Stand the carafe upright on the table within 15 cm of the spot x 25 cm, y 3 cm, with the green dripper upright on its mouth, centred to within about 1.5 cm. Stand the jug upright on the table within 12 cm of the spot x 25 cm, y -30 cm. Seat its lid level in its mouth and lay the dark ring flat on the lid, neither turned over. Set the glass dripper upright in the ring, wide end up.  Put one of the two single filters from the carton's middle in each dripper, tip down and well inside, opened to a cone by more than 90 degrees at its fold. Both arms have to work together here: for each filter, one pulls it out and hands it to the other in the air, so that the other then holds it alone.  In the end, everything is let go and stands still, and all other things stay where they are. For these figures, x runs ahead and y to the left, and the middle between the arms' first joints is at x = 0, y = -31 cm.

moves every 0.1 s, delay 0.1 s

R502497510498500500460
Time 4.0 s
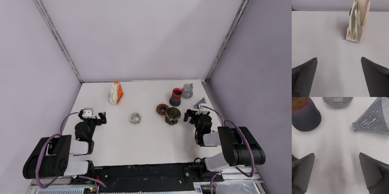C550 R579690366505527596600507493087 L419677359500503600600499500086

R504493521496500499460
R507486534494500499460
R511478544494500498485
R513480542492500498489
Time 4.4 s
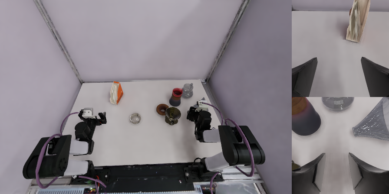C550 R580687372506530595599506492041 L419677359500503600600499500086

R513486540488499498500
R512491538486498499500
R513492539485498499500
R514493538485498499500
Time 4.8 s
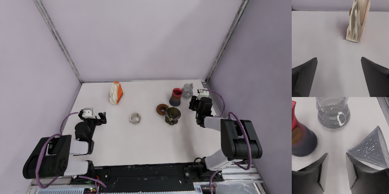C550 R583681386507536593600504491034 L419677359500503600600499500086

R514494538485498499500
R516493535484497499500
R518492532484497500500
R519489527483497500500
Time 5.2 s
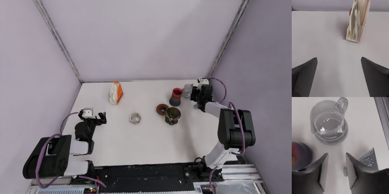C550 R588677400507547588600501491034 L419677359500503600600499500086

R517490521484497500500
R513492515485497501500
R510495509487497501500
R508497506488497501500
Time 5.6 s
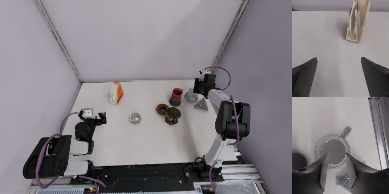C550 R593673409507557582600500492034 L419677359500503600600499500086

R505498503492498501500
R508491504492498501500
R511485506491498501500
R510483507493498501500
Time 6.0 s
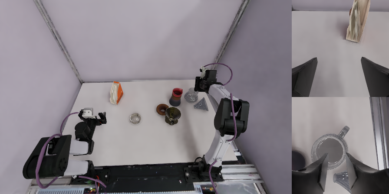C550 R595673411506565576600499493034 L419677359500503600600499500086

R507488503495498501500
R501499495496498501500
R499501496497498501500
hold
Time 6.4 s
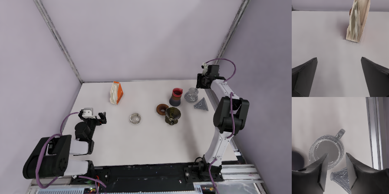C550 R598670412506568573600499493034 L419677359500503600600499500086

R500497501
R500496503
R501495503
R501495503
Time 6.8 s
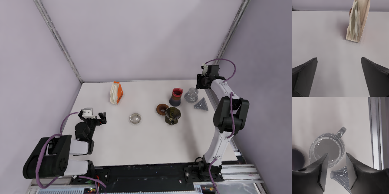C550 R597670412505569572600499494034 L419677359500503600600499500086

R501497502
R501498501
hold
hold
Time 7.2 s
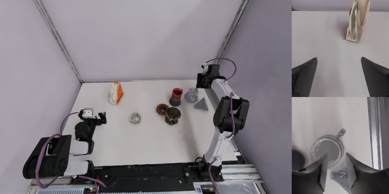C550 R598669412504568573600500494034 L419677359500503600600499500086

hold
R502508501500503500500
R504516501500506500500
R504527503500506500500
R503535503500505500500
R502535502499504501500
R501531502499503500500
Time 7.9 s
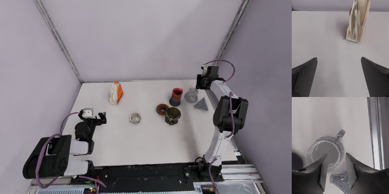C550 R598674413505568573600500493034 L419677359500503600600499500086

R501523503500503500500
R501520502501503500500
R501519501500503500500
R500520499500503500500
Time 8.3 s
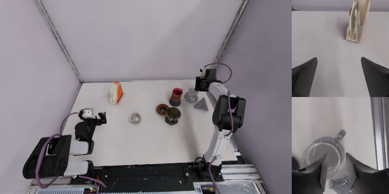C550 R598679414506568573600500493034 L419677359500503600600499500086

R500519499499503500500
R500519498499503500500
R500519499499503500500
R499519498499503500500
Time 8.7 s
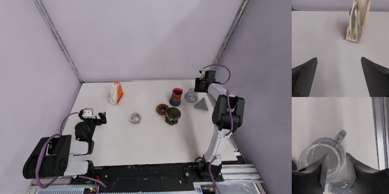C550 R599682415506568573600500492034 L419677359500503600600499500086

R499517497499503501500
R499514496
R499511496
R499511496
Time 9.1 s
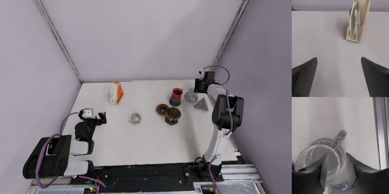C550 R599684415506568573600500492034 L419677359500503600600499500086

R499511496
R499511496
R499509496
R500505498
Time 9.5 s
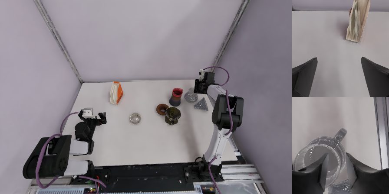C550 R599686414507568573600500491034 L419677359500503600600499500086

hold
hold
hold
hold
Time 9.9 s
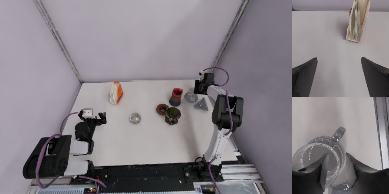C550 R599686414508568573599500489034 L419677359500503600600499500086

R500500500500499500466
R500500500500499500466
R500500500500499500478
R498501499499499500491
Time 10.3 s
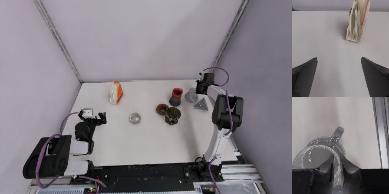C550 R599686414508568573599500489010 L419677359500503600600499500086

R498501499499499500491
R498501499499499500491
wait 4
R498490499
R497479499
R493461498
R489443499
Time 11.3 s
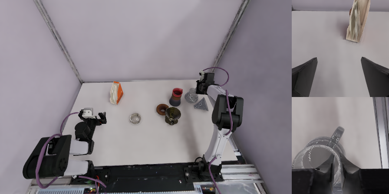C550 R599686413508570571599500489010 L419677359500503600600499500086

R489423498504498499491
R491429501507499498491
R494420495508498498491
R496411485508497498491
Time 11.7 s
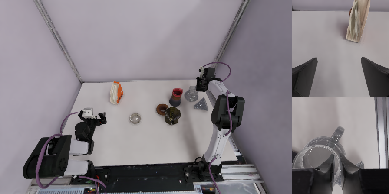C550 R596678412506574567600500490010 L419677359500503600600499500086

R497418488509497498491
R498429493511498498491
R497425487510496499491
R496420478509495499491
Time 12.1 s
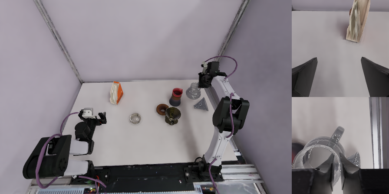C550 R596666408505574567600500492010 L419677359500503600600499500086

R496426481509495499491
R497416474510495499491
R498429480510496499491
R495426472510495499491
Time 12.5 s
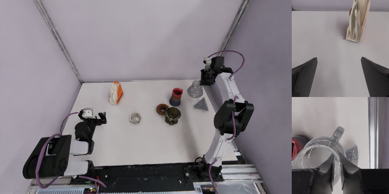C550 R595654403502575566600500497010 L419677359500503600600499500086

R492423462509494499491
R493433467509495499491
R485428461510494499491
R477430455510492499491
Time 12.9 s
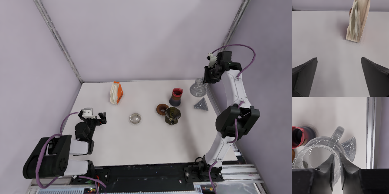C550 R593643395500575567600500501010 L419677359500503600600499500086

R479443463509493500491
R472449469509492500491
R463457475510490500491
R455463476509489500491
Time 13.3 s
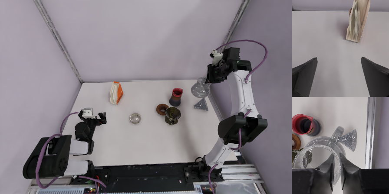C550 R589633384496574567600500505010 L419677359500503600600499500086

R464468481509491500491
R465476483508492500491
R463484487507492501491
R456490490506491501491
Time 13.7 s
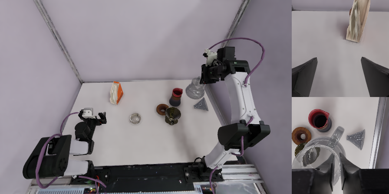C550 R578629379490573568599500515010 L419677359500503600600499500086

R465486495507494501491
R468485495510495501491
R470485494511497501491
R464490490511496501491
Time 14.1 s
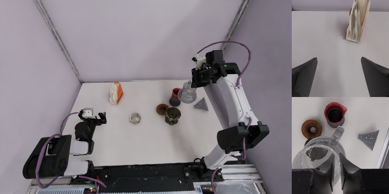C550 R565634375482575563597501526010 L419677359500503600600499500086

R470484495511497501491
R470484495512497502491
R472486495512497503491
R466492490511496503491
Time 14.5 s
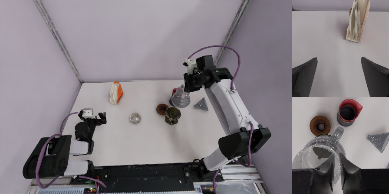C550 R555637371478576562595500533010 L419677359500503600600499500086

R471487492511497503491
R472487492512497504491
R474489491512498504491
R470495486511496504491
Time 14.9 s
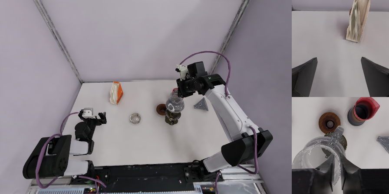C550 R546642366474576560592500539010 L419677359500503600600499500086

R475490490511497504491
R475491492511497505491
R475494493511497505491
R470500489511496505491
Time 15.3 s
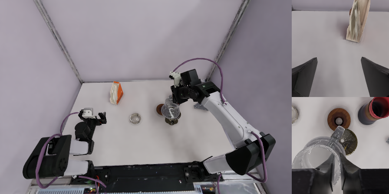C550 R538647359470576558589500546010 L419677359500503600600499500086

R474494492510497506491
R474495495511497506491
R474496498511498507491
R469503494511496507491
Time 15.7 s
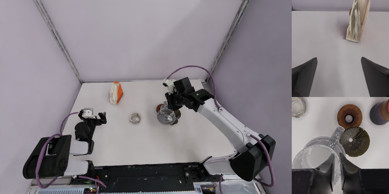C550 R531654353467576556586499552010 L419677359500503600600499500086

R473498496510497507491
R474499499510497507491
R474500502511498508491
R471506500511497508491
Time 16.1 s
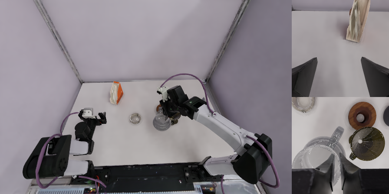C550 R524662349463576553582499558010 L419677359500503600600499500086

R475500501510498507491
R476501501510498508491
R476502502510498509491
R476511498509497508491
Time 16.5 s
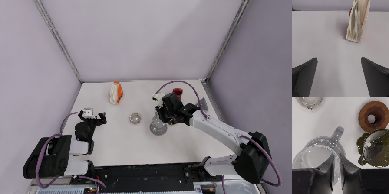C550 R518670345460575552578499562010 L419677359500503600600499500086

R478514497508498508491
R481509503509499508491
R484504509509501509491
R486500513509502509491
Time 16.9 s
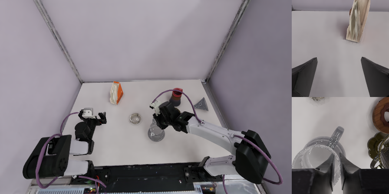C550 R515680340457576549575499566010 L419677359500503600600499500086

R487499514509502508491
R488499513508502507491
R489498512507502507491
R490495511507502507491
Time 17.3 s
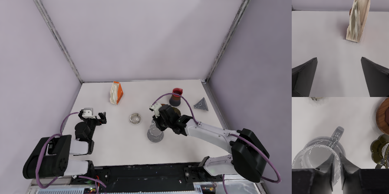C550 R514685341456574551575499566010 L419677359500503600600499500086

R490494511507502506491
R491494510506502506491
R491495510506502506491
R492497509505502505491
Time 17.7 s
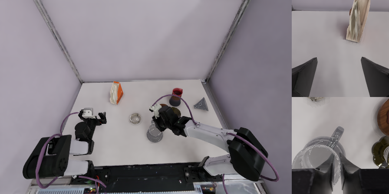C550 R514687341455572552575499566010 L419677359500503600600499500086

R493497507504502505491
R494497506503502504491
R496497505503502503491
R496497504503502503491
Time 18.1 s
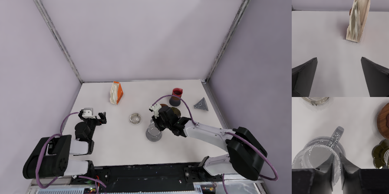C550 R512687342453570553575499566010 L419677359500503600600499500086

R497497504502502503491
R497497504502502503491
R497497503502502502491
R498497502502502502491
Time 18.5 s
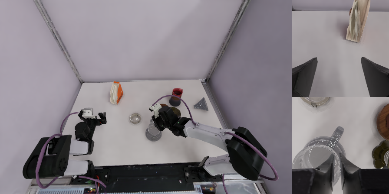C550 R512687343453569554575500566010 L419677359500503600600499500086

R498498502
R499498501
hold
hold
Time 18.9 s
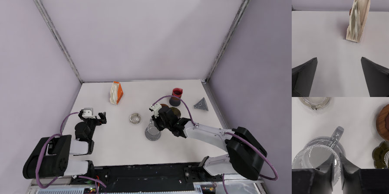C550 R512686343453568556576500565010 L419677359500503600600499500086

hold
R500499500500500500519
R500499500500500500519
R500499500500500500518
hold
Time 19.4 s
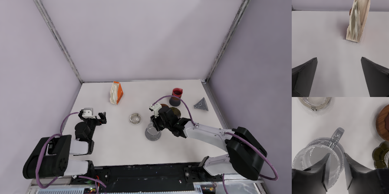C550 R511686344453568556577500564026 L419677359500503600600499500086

hold
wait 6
R502490498
R502479497
R500467500499500499500
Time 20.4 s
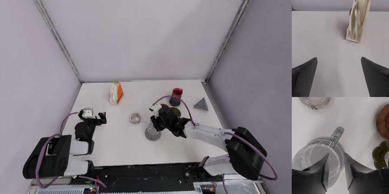C550 R512687343453569555577500564027 L419677359500503600600499500086

R495454505499500501500
R490461511497501501500
R489476513494502499500
R484487518489504497500
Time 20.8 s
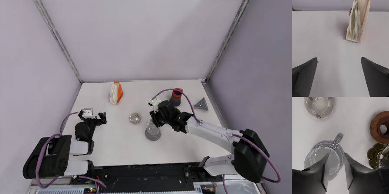C550 R510674345453568556577501564027 L419677359500503600600499500086

R479493523484506496500
R484495518487505497500
R488493515488505498500
R492493512488505498500
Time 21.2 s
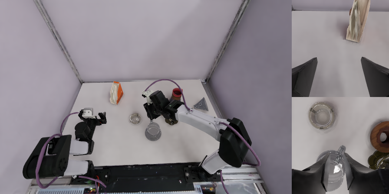C550 R503671352457574551579504561027 L419677359500503600600499500086

R485496520485507498500
R480503526483508497500
R484519521483507497500
R490528513485506497500
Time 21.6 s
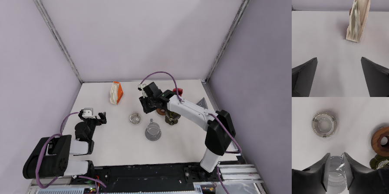C550 R496668359461580546583508556027 L419677359500503600600499500086

R497530506487505497500
R497522506490504499500
R495514509494504501500
R496508507496503502500
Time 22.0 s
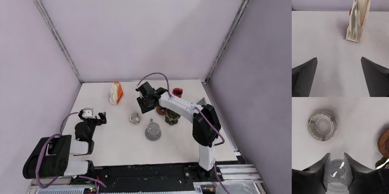C550 R494678361467586538585510551027 L419677359500503600600499500086

R497507506497502501500
R497507506497502502500
R497508507497502501500
R497510506497502501500
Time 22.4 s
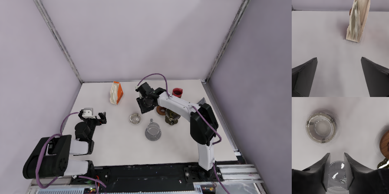C550 R494680362468587537586510550027 L419677359500503600600499500086

R497510507497501501500
R497509507498501502500
R497506507
R497503508
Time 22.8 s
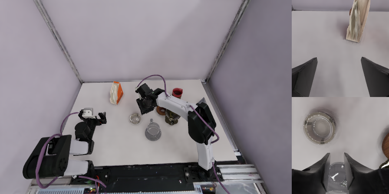C550 R493683362469588535587511549027 L419677359500503600600499500086

R497502507
R498502506
R498503506
R498503506
R498502506
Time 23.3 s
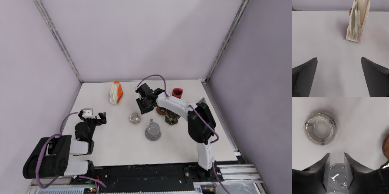C550 R493683363468588535587511549027 L419677359500503600600499500086

R498500504
R498497503
R498496501
R499497501
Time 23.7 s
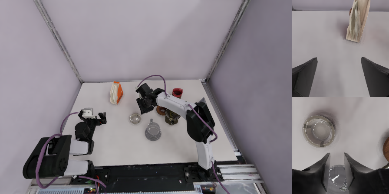C550 R493684364468588535587513548027 L419677359500503600600499500086

R500498500
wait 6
R496505503
R491512507
R485522511
R482530513
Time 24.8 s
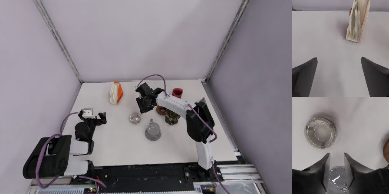C550 R492684365467587536587513548027 L419677359500503600600499500086

R484532510
R488528507
R489521505
R489517504
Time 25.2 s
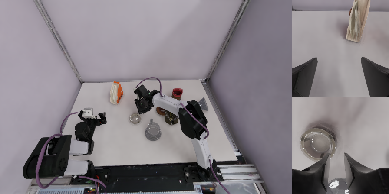C550 R489693368468588534587513547027 L419677359500503600600499500086

R489516502
R491515500
R493515499
R494515498
